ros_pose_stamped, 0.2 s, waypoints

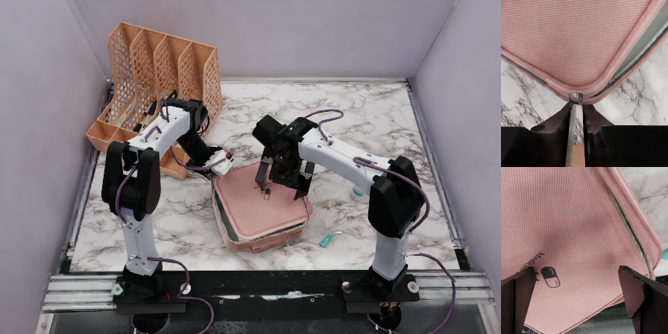R 251 -43 114, 13 -4 -99, -29 -96 0, 88. L 303 153 93, -32 -48 -81, -83 55 0, 11. Camera -172 50 968, 50 -1 -87, -1 -100 1
right_pose: {position: {x: 0.2513, y: -0.0427, z: 0.1139}, orientation: {x: 0.987, y: -0.147, z: 0.067, w: 0.009}}
right_gripper: {position: 0.0882}
left_pose: {position: {x: 0.3032, y: 0.1527, z: 0.0928}, orientation: {x: 0.450, y: -0.840, z: 0.143, w: 0.269}}
left_gripper: {position: 0.0106}

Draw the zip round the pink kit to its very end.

right_pose: {position: {x: 0.2445, y: -0.0539, z: 0.0867}, orientation: {x: 0.987, y: -0.143, z: 0.043, w: 0.053}}
right_gripper: {position: 0.0883}
left_pose: {position: {x: 0.2996, y: 0.1497, z: 0.0947}, orientation: {x: 0.520, y: -0.792, z: 0.190, w: 0.258}}
left_gripper: {position: 0.0000}
